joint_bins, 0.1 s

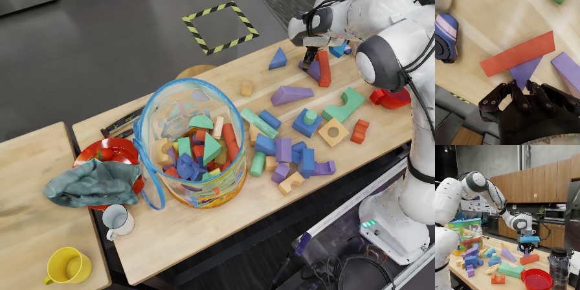R joints 9 32 -29 -114 25 140 -64, 571 -197 23, 0 0 -100, -48 88 0, 29. Camera 83 585 1030, 36 -26 -89, -59 -81 0

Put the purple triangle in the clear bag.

131 125 124 129 123 124 131 0
